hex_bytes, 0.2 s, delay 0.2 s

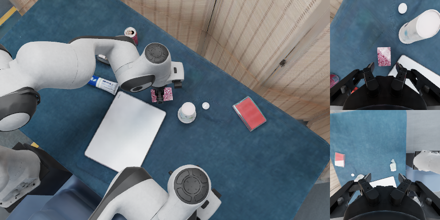R 46 964 29, -1 100 2, -68 1 -73, 85. L -26 1196 405, 0 100 -1, 9 -1 -100, 67. Camera 1266, 0 96 26, 100 0 0

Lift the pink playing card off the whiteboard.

8008008008008008000038237F88457F88057D9363
